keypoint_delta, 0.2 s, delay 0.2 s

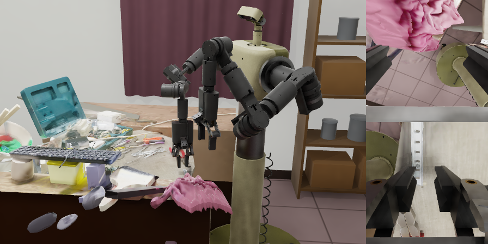R -2 815 1674, 0 100 -8, -98 -2 -20, 22. L 83 564 1311, -2 100 0, -35 -1 94, 78. Camera 857, 0 34 94, 100 0 0

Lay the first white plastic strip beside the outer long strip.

R509499502508500501499501500 L500500500500500500500500500
